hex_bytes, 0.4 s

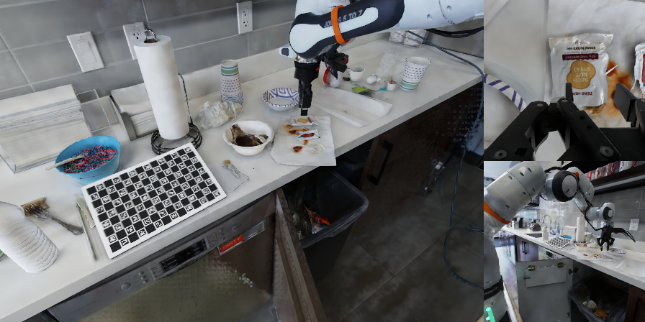R 182 460 794, 3 100 2, -6 2 -100, 48. Camera 525, -3 65 76, 100 5 0

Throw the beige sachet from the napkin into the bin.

8048017FE8138047F2731
